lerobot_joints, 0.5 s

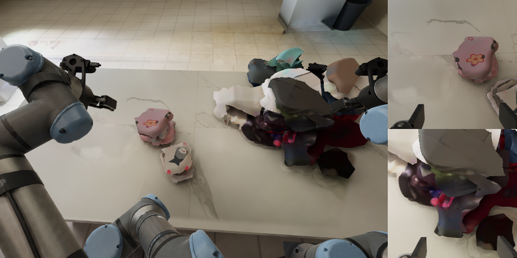R joints -77 -64 -108 -75 85 8, 420 -414 399, 39 0 -92, 7 -100 3, 83. L joints -44 -53 -110 -85 70 42, 375 412 428, 49 1 -87, -1 -100 -2, 88. Camera -74 68 905, 62 4 -79, 6 -100 -1
{"right_j1.pos": -76.9, "right_j2.pos": -63.7, "right_j3.pos": -108.4, "right_j4.pos": -75.4, "right_j5.pos": 84.9, "right_j6.pos": 7.8, "right_grip.pos": 95, "left_j1.pos": -44.4, "left_j2.pos": -52.9, "left_j3.pos": -110.4, "left_j4.pos": -84.7, "left_j5.pos": 70.2, "left_j6.pos": 42.5, "left_grip.pos": 100}

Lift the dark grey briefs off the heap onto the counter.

{"right_j1.pos": -84.1, "right_j2.pos": -98.0, "right_j3.pos": -82.3, "right_j4.pos": -81.5, "right_j5.pos": 90.5, "right_j6.pos": -15.1, "right_grip.pos": 80, "left_j1.pos": -44.4, "left_j2.pos": -52.9, "left_j3.pos": -110.4, "left_j4.pos": -84.7, "left_j5.pos": 70.2, "left_j6.pos": 42.5, "left_grip.pos": 100}
